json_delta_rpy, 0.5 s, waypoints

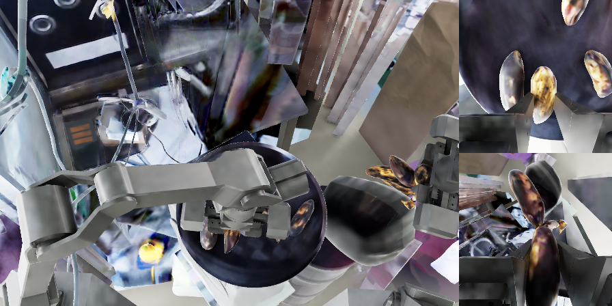R 228 -336 146, 28 14 -95, -94 22 -24, 26. L 162 -21 38, 4 7 -100, -2 -100 -7, 22. Camera -81 -28 810, 46 3 -89, 6 -100 0

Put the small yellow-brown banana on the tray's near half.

{"right": {"position": {"x": 0.2, "y": -0.2, "z": 0.3}, "rotation": {"roll": 0.0, "pitch": -0.1, "yaw": 0.0}, "grip": 0.27}, "left": {"position": {"x": 0.2, "y": -0.1, "z": -17.9}, "grip": 0.40}}
